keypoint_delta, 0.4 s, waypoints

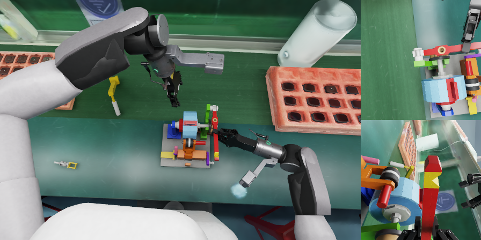R 123 647 177, -92 10 38, 0 -96 27, 14. L -6 563 292, 24 97 -1, -13 2 -99, 70. Camera 841, 0 94 33, 100 0 0

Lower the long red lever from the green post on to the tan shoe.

R501502500499485503499512495 L500500500501500504500500495
